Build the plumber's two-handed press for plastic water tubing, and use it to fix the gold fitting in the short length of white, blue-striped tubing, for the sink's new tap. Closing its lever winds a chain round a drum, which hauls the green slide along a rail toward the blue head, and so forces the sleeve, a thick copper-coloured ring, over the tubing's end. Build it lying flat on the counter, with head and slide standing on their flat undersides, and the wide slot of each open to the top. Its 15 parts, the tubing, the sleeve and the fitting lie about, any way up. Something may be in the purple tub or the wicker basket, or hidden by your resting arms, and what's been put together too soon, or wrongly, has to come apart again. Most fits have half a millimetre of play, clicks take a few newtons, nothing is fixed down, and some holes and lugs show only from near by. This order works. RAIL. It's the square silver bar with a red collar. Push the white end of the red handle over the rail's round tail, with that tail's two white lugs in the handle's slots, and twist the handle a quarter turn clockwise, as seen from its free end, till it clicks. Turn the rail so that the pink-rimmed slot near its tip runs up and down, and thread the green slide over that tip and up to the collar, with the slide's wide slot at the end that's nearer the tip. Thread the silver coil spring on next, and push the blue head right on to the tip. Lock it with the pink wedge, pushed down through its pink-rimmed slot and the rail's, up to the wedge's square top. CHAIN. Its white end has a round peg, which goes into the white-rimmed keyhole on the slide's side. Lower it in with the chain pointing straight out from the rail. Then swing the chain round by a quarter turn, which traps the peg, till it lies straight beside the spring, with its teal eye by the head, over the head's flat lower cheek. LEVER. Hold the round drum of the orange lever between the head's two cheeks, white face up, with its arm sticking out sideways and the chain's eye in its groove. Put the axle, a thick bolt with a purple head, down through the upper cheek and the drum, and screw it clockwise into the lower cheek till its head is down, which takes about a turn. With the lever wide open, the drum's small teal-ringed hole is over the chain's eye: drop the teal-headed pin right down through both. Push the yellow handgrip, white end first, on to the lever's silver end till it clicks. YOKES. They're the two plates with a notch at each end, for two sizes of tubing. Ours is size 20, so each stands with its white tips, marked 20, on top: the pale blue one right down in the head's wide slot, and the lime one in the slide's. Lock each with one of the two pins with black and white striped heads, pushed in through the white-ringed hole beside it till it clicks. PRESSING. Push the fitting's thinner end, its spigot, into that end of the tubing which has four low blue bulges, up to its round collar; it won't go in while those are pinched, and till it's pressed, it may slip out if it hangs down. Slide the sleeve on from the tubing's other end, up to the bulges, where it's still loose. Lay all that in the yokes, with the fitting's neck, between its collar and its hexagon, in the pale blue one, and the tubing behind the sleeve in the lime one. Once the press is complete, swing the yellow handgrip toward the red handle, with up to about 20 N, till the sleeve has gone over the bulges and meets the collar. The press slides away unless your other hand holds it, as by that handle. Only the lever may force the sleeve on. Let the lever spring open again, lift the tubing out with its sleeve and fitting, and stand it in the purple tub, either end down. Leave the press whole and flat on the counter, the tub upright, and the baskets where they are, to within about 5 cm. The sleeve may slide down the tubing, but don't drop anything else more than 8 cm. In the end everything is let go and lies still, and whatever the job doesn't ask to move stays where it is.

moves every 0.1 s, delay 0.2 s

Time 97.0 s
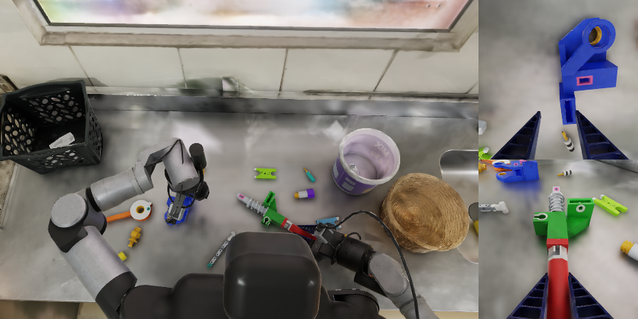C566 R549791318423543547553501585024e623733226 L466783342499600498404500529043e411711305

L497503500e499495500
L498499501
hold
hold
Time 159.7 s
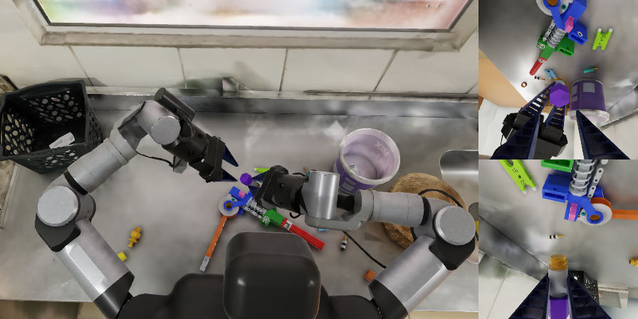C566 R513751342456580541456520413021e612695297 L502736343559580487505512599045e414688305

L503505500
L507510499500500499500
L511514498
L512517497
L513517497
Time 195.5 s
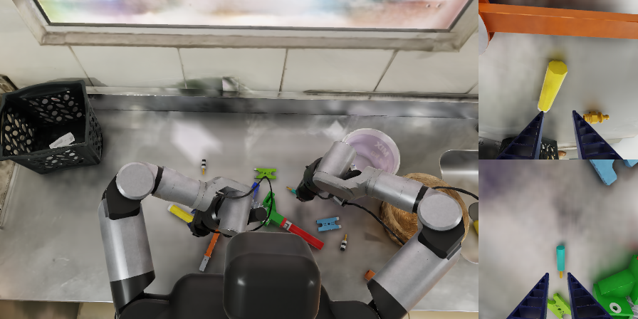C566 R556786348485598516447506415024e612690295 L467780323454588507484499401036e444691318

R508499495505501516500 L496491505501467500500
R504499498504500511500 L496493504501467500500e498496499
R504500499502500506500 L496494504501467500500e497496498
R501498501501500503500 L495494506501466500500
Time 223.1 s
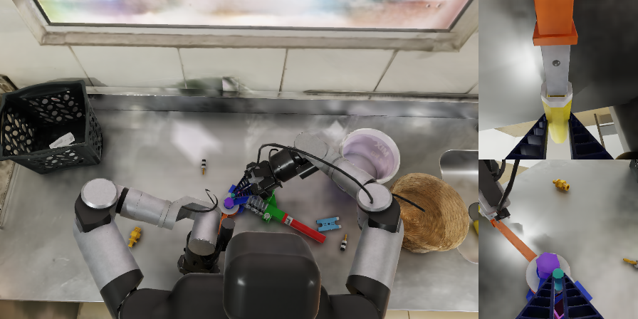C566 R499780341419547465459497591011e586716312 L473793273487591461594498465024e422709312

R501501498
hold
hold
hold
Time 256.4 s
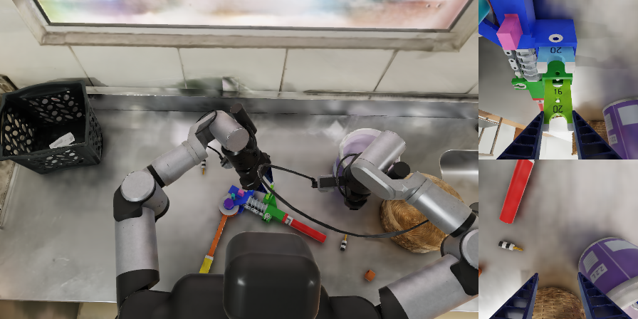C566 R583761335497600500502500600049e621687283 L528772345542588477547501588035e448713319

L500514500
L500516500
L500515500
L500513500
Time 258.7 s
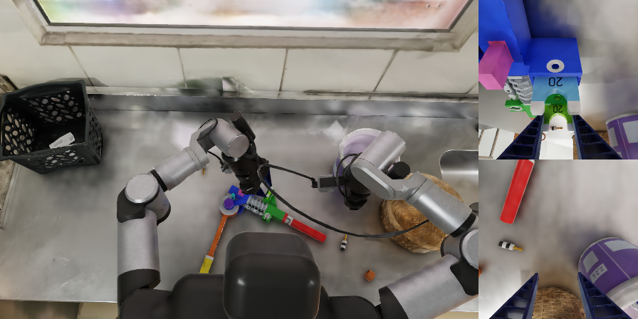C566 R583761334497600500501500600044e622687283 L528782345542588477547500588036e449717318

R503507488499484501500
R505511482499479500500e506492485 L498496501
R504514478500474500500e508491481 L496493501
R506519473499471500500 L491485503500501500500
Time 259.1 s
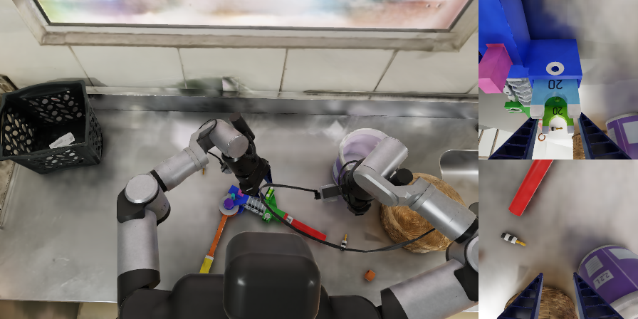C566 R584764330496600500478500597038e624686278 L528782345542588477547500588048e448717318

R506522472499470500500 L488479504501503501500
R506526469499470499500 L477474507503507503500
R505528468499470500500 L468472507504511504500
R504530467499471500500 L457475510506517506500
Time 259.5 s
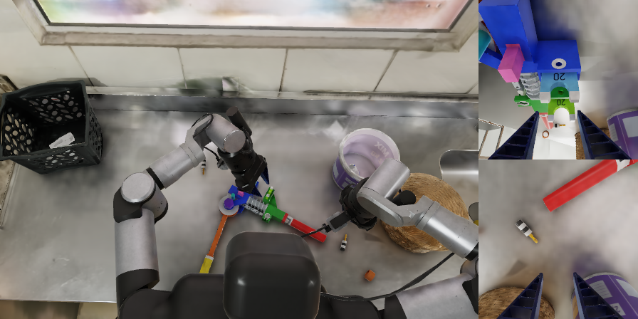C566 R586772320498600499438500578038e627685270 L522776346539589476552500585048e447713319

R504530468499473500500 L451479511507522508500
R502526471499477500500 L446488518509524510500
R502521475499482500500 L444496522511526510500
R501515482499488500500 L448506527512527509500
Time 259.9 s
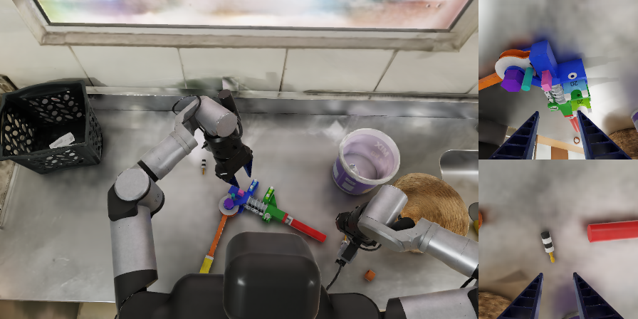C566 R587783308499600498412500548038e629685264 L503768351521595477576499565048e446706319

R501512487499492500500 L452513531512527507500
R500506494499496500500 L460521533512525506500
R500502496 L466526535512523504500
L473527530510520503500
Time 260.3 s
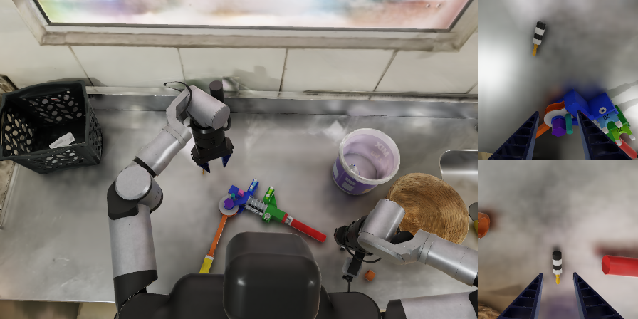C566 R588788303499600497406500535038e629685261 L483773364504599491596499528048e446704319

L480526525508516502500
L489520517505511501500
L493515510503506501500
L498508505501503500500
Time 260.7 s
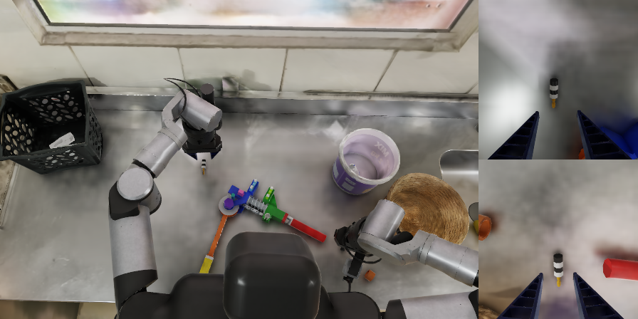C566 R588788303499600497407500535038e629685261 L475783375500600502600499504048e446707319

L500503501
hold
hold
hold
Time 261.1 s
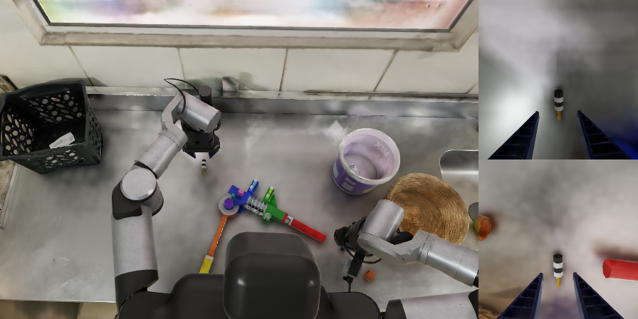C566 R587788303499600497406500535038e629685262 L474785377500600503600500501048e447708319

R500505500 L501504500500500500489
R500510500 L501508500500500500489
R500517500500499500500 L500516499500500500493
R500521500 L498522499
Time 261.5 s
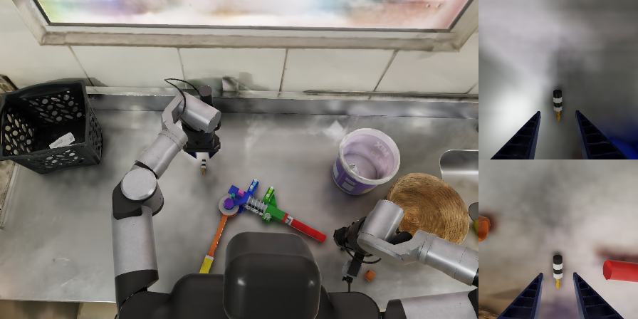C566 R587790303499600497406500535038e629686263 L475786377501600503600499501038e448709319

R500516499 L499523499
R501510499 L499520500
R501504500 L499513500
L498508500
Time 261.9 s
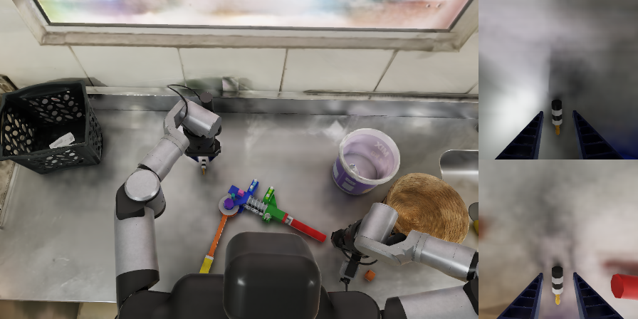C566 R587796303499600497406500534038e629688265 L475794377501600503600499501037e448712319

L499503500
L499502500
hold
hold
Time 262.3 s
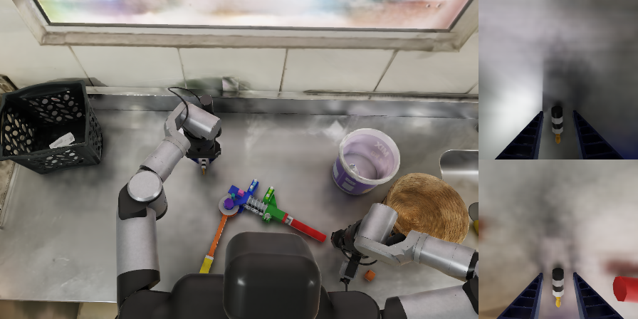C566 R587796303499600496406500534038e629689265 L474796377501600503600499501037e449714319

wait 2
R500500500500500500463 L499501500500500500462
R500500500500500500463 L500500500500500500462
R500500501500500500478 L500500500500500500476
R500500501500500500489 L500500500500500500488
R500500500500500500490 L500500500500500500488
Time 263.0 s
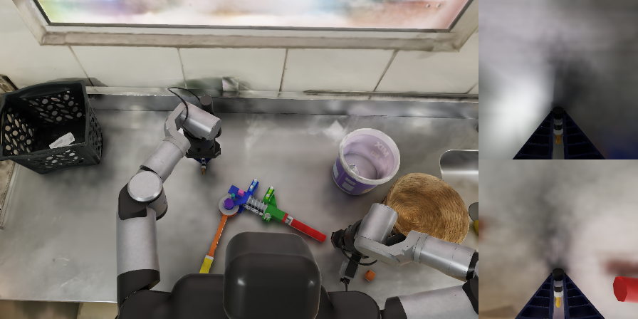C566 R587796303499600497406500534012e629689265 L474796377501600503600499501012e449714319

R500500500500500500490 L500500500500500500488
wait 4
R499496500 L500497500
R499492500 L500493500
R495483504500495500490 L501487499
R492476508500491499490 L501483500500498500490
R484470515501485497490 L505480498500494500490
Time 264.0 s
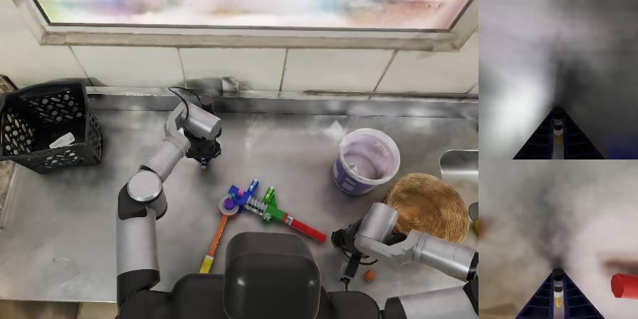C566 R587793303499600495405501532012e629688266 L474794376500600503600500501012e449713319

R477467518501479496490 L508479496500491500490
R468469524501472496490 L513481494501487500490
R465473528502468495490 L517484492501484500490
R462481530503467495490 L520489489500481499490
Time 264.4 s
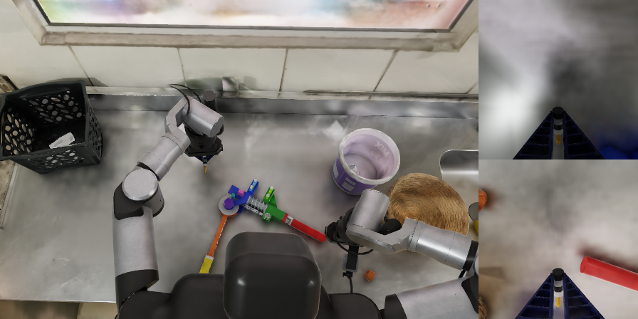C566 R578781309506600496400506503012e625688275 L477787375499600504599500516012e447709319

R462488530503467495490 L523493488500478499490
R462497530503466494490 L523497487500477500490
R462503530504466495490 L524498486500477500490
R463512527504467495490 L525500485499477500490
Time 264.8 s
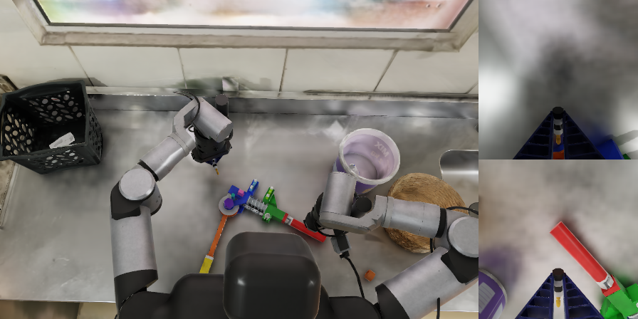C566 R563776322514599504412515455012e615691292 L486784370498600503588500547012e447708319

R466518526504469495490e467504527 L524502485499477500490
R471521520503474496490e472501520 L523504485500478500490e504508500
R478520518503479497490 L521505485500479500490e503509500
R485517512502486498490 L519505486499483499490
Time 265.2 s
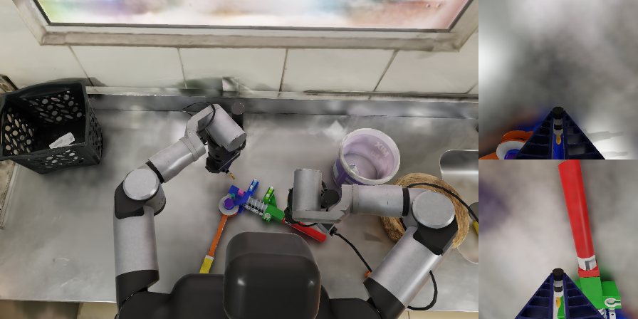C566 R550781332515598515438522424012e604694303 L494785365497600502569500572012e449708319

R490513508502491499490 L515504489500486499490
R496507503501496500490e493492503 L510504493500490500490
R500503500e494486501 L508503495500494500490
R502499501 L504501498500497500490
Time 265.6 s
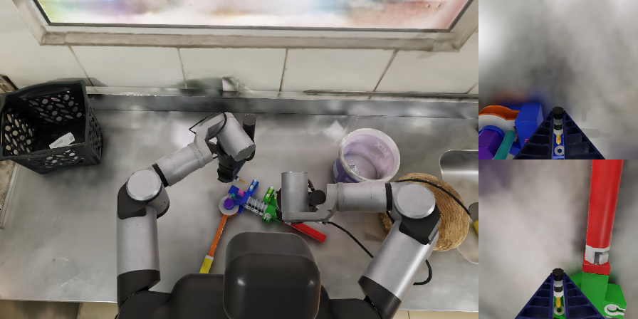C566 R544788336514597521454525415012e598695307 L501787359497600501549500587012e450711319

R502500501
hold
hold
hold
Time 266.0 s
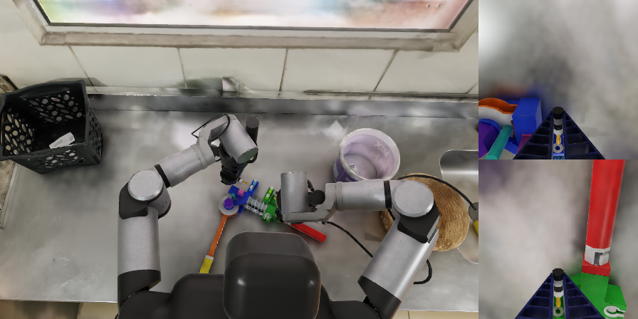C566 R544788337514597522454526415012e597693308 L502787359497600501546500589012e451711319

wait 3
R499499501 L501500498
R497499501500499500490 L503501497
R495499502 L504501497
R493500502501499501490 L505500497500501499490
R493499503e492492502 L505500497
R493499503e491491503 L504500497
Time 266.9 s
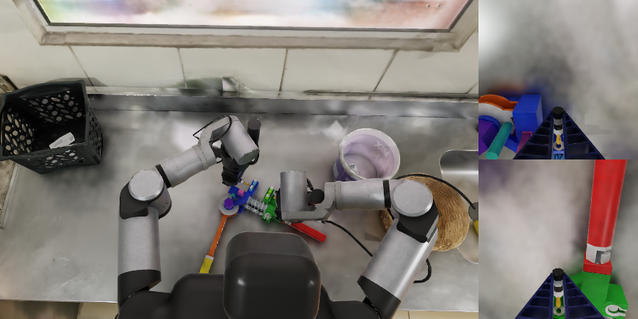C566 R543788338514597522455526415012e596692308 L503787358498600501547500588012e451712319

R496500502 L504500498
R496500501 L504500498
R497500501 L503500498
L502500499
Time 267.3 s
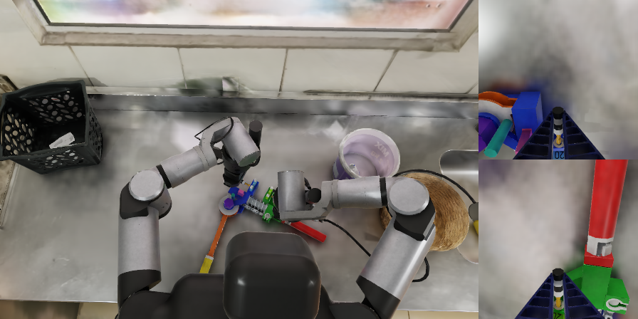C566 R541788338513597522455526415012e595691309 L504788357498600502547500588012e451712319

L502500499
L502500499
L502500499
L502499499
L502499499
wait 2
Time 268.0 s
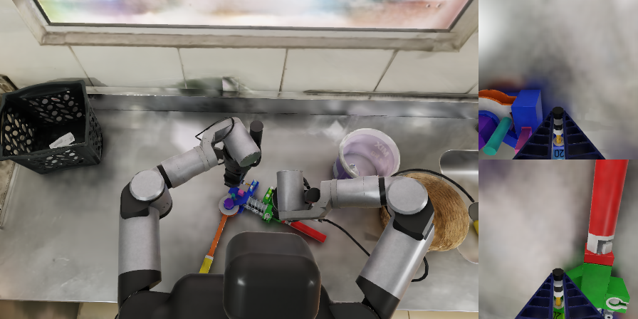C566 R541788338513597522455526415012e594691309 L505788357498600501547500588012e452712319

hold
L500500500
R498500501 L501500499
R496500502 L502500499
R495500502 L504500498
R496499502 L504500497
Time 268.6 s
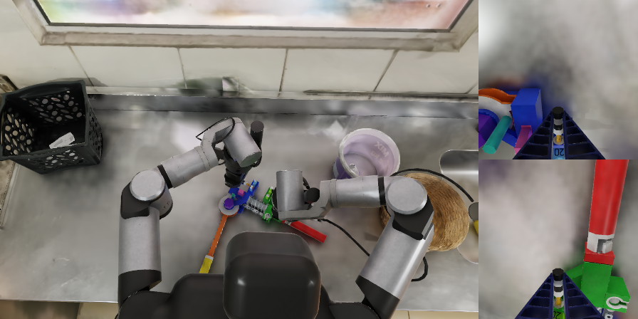C566 R540788339513597523455526414012e593691309 L505787357498600501547500588012e452712319

R496499502e493494502 L504500498
R495499502e492493502 L505500497
R495500503 L505500497
R495500503 L504500498
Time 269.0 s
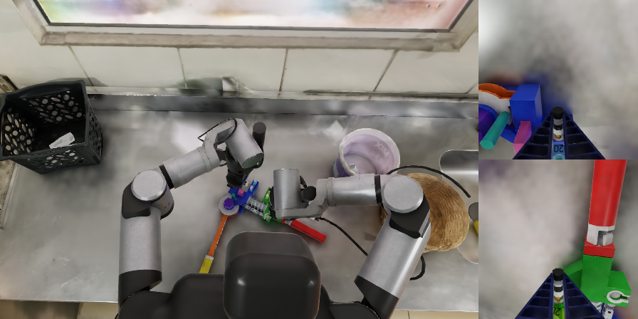C566 R539787340513597522455526414012e591690310 L507787356498600501547500588012e453712319

R495500503 L504500498
R497500502 L503500498
R498500501 L502500499
R498500501 L502500499
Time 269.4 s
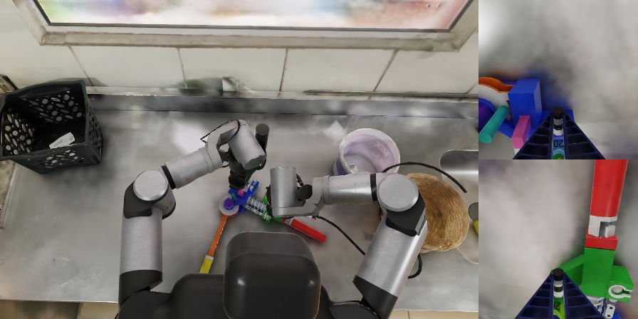C566 R537788341513597523455526415012e589689311 L509787355498600501547500588012e454712319

R498500501 L502500499
L502500499
L502500499
L502500499
L502500499
L502500499
L502500499
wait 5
R499500500500500500514 L501500499500500500514
R499500500500500500514 L501500499500500500514
R499500500500500500511 L501500500500500500511
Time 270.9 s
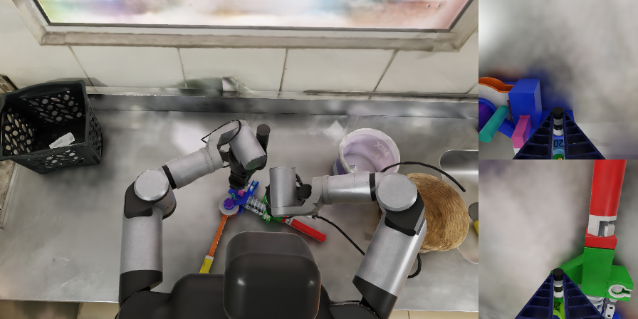C566 R537788341514597522455526415014e589689311 L509787355498600502547500588014e454712319

L497500503
R501496500 L497497502
R501492499 L498493502
R504483500499504500500 L495484500500501500500
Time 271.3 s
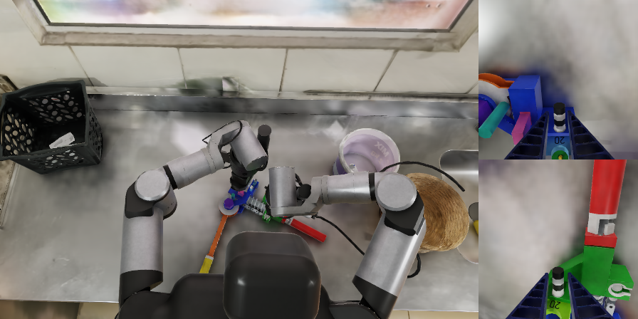C566 R537787341513597522455526415025e589689311 L510787354498600501547500588025e454711319

R507476500499507500500 L492476498500503500500
R513466505499513501500 L484467495500507499500
R519462505498519501500 L479462491499510498500
R526460510498526501500e509476487 L469459488499514498500
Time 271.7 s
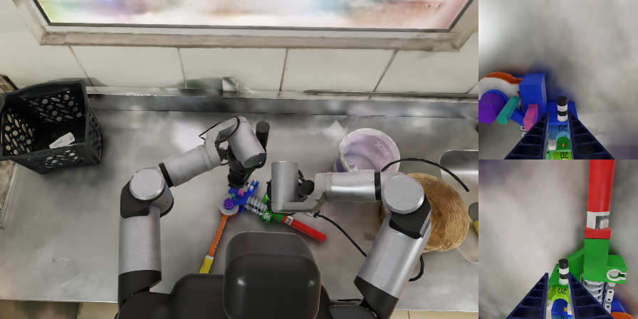C566 R539778340515597519446524419025e591684308 L506778353499600501552500586025e449707319

R529461511497530501500e508478487 L463458483498518498500
R534464514497533501500 L454462480498521498500e454473486
R534469513497534502500 L450468478498524497500e452474480
R534473513497534503500 L445478477497525498500
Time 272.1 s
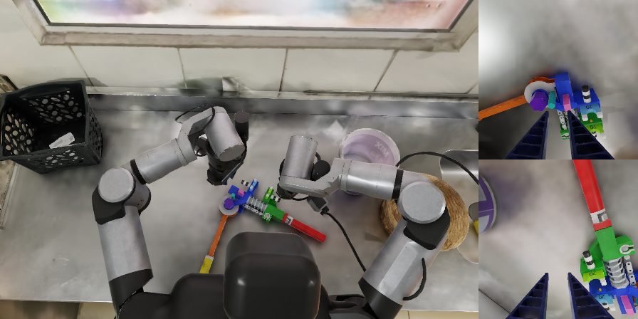C566 R551762344519598507418520447025e595677304 L492762346503600497572500569025e434700316

R533476513497534503500 L444484474496526498500
R534480513498535503500 L444495473496526498500
R534484513498535504500 L444502473496525499500
R535489512498534504500 L444513472495525500500e466493469
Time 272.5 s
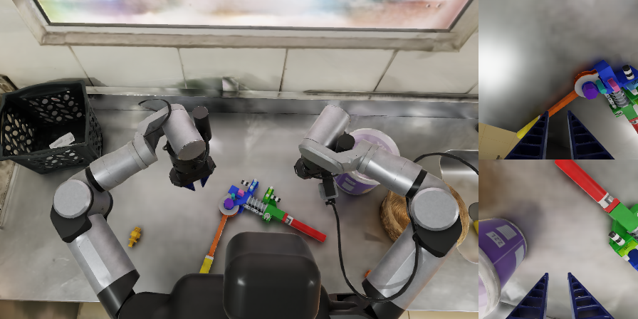C566 R564752349515599495401514492025e598674301 L469754337504600491593499536025e416693307

R536491512499535504500 L445519474495524500500e470492468
R536495512499535504500 L447528474495523501500
R535498513500534504500 L450534475495522500500
R534504512500533503500 L454539476495520500500
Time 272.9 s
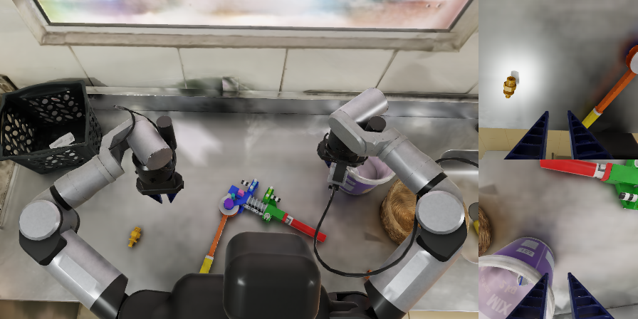C566 R577748354504599489409508541025e600674299 L447761327500599485600500499025e403692295

R533508511500533504500 L458541478496517501500
R528510509500528503500 L468537482497514501500
R524510507500523502500 L475532485497511501500
R516510504500515502500e508511500 L483523490498507501500
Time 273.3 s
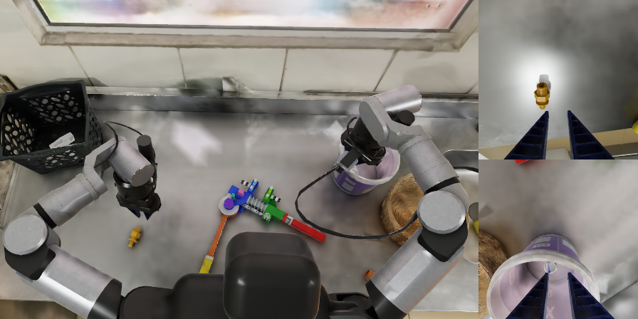C566 R590750359494599491436503577025e603676298 L430777320495598481596500472025e396695288

R513509502500510501500e508510499 L489517493498503501500
R505504500500505501500 L494508497
R502501500 L497503498
hold
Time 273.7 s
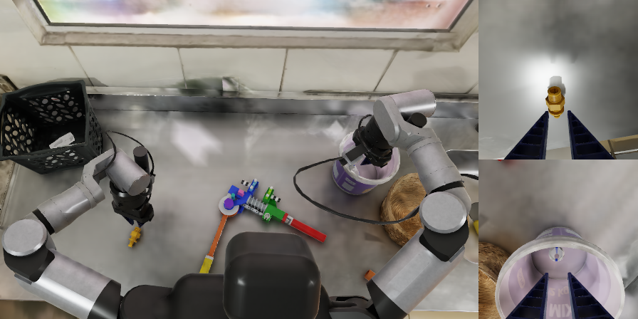C566 R594753360491599493449502586025e605679298 L425784317493597479594500466025e395697286

hold
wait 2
R500504499500500500514 L498504499500499500519
R499507498500500500514 L498508499500498500519
R499515497499500500507 L497515498500498500511
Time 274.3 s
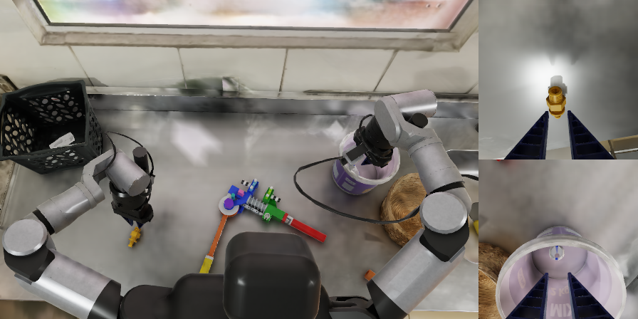C566 R594754360491599493449501586031e605679298 L425785317493598479594500466032e395697286

R500521497 L497521498500498500500
R500525497 L498522497
R500525497 L499519497
R500521497 L499512497
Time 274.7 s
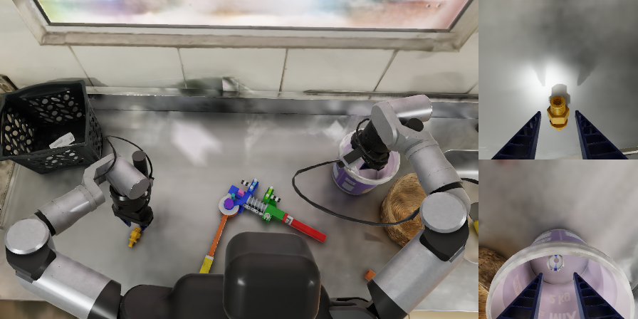C566 R593761360491599493449501586038e606681298 L424792317493598479595500468043e395699286

R500517497 L499507498
R500511498 L500503500
R500507498
R500504498
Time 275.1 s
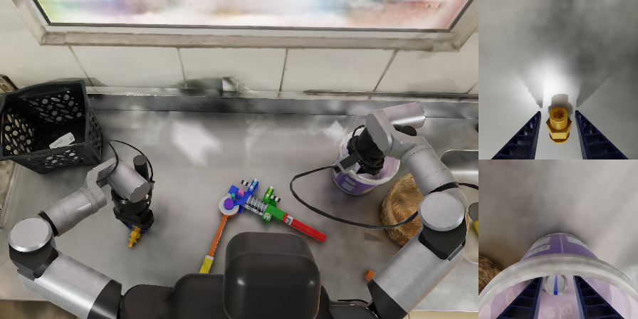C566 R593767359491599493449502586038e607683298 L424795316493598479595500468043e395701286

R501503498
R501502499
hold
hold
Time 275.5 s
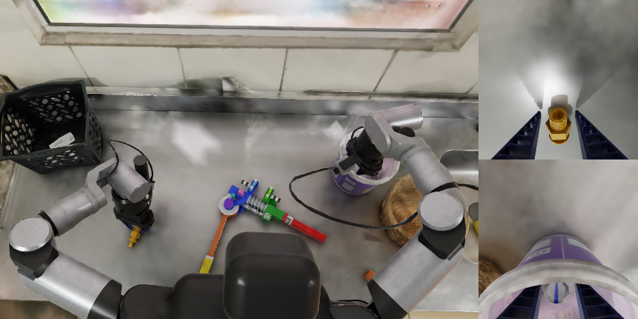C566 R593768359491599492449502586038e607684299 L424795316493598479595500468043e395701286

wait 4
R500500500500500500462 L500500500500499500460
R500500500500500500462 L500500500500499500460
R500500500500500500477 L500500499500500500470
R500500500500500500482 L500500499500500500481
R500500500500500500482 L500500500500500500481
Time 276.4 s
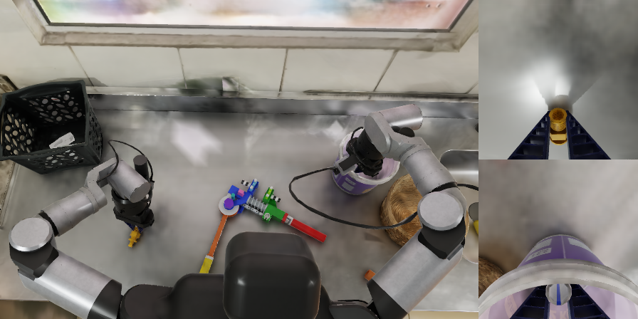C566 R593768359491599492449502586019e607684298 L424795316493598479595500469020e395701286

R500500500500500500482 L500500500500500500481
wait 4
R501495500501499500490 L501497500
R501491500502498501490 L503494500499499500490
R502480500504496502490 L506488502498496499490
R501472501506494502490 L509483505498495499490
R501462502509491503490 L515478508498493499490
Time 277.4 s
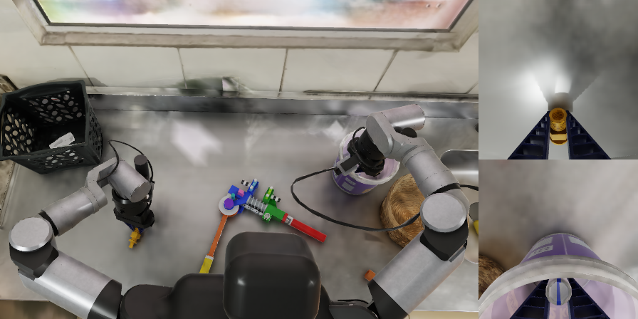C566 R594765358490599494446500584019e609682296 L425793315495597476596498472020e395701287

R500456501510490504490 L519475509497491498490
R501451501511490505490 L523475512497488498490
R499449501511490505490 L526476513497486498490
R498449500512490505490 L529478514497486497490
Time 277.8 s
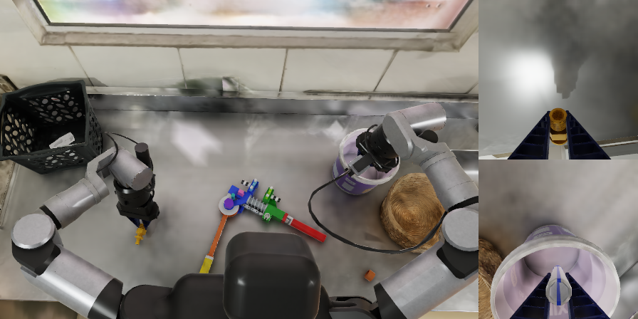C566 R595749359486599506436486575019e614677288 L432784318500596471599496486020e398700291

R495449500512490505490 L529480514497486498490
R490450501512489508490 L530483514497485498490
R484451502512488510490 L531484514497484498490
R475473502507487514490 L531486514496484498490
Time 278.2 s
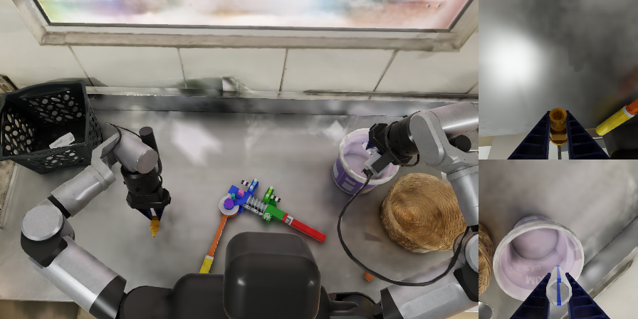C566 R593729359477595519427470561019e618674280 L445777322510594467599492508020e402700296

R464494501502484517490e502512507 L532488514497484498490
R464517496498485517490e502518511 L533490514497484498490
R463526491496486518490 L534490514497484498490
R468532485495487517490 L535491514497484498490
